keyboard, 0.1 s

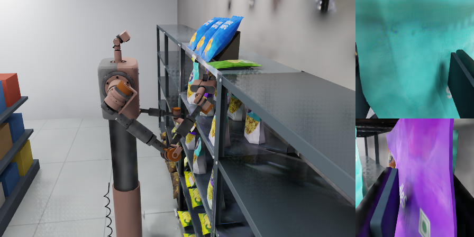R 183 420 1858, 27 -17 95, 96 -1 -28, 20. L 162 796 1927, 59 0 -81, -81 -6 -59, 40. Camera 654, 0 34 94, 100 0 0

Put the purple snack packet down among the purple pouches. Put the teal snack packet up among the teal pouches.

R> a3 f1 w1 x9 L> a5 w1 x9
